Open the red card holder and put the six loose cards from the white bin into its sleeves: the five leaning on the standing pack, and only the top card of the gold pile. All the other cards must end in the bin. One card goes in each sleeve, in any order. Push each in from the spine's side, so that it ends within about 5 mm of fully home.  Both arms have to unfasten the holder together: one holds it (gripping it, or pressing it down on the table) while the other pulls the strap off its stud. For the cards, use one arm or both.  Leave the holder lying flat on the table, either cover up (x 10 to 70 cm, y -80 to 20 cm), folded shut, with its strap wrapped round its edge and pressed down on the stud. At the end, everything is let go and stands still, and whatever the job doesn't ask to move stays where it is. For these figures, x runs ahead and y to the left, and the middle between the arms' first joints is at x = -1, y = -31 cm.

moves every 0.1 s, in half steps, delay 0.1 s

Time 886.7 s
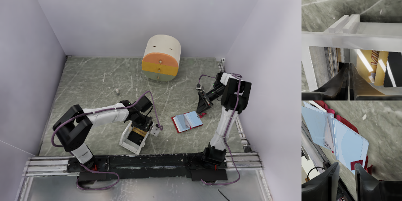C558 R576726371426561471557579522023 L498726346541591498453519414001

L468494441493500503522
L463492432493498503512
L464498428493498505525
L465504432493496507517
L470510445493496507511
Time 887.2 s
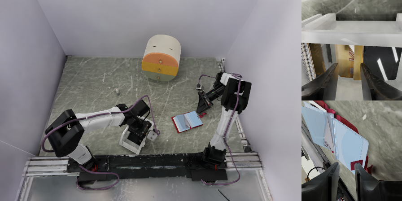C558 R576726371426561471557579522023 L494725336540592495451516414038

L470512453495494507513
L471512462497494506513
L473510464497494506509
L476508468499496504500
L479506477499496504500
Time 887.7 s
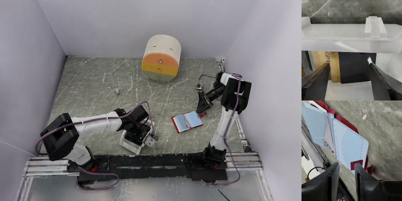C558 R576726371426561471557579522023 L491726330538592492451513414050

L482512481501496504500
L484516488501494504500
L485522490501496504500
L489520494
L492516497
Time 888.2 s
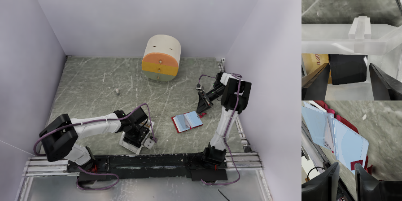C558 R576726371426561471557579522023 L490727328537593491451511414050

L492512497
L492512497
L492512497
L492512497
L492508497
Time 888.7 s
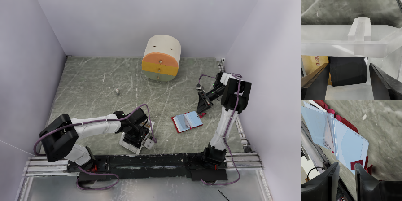C558 R576726371426561471557579522023 L489729328536593491451511413050

L496504499
hold
L502496502
L500496502
L500496500
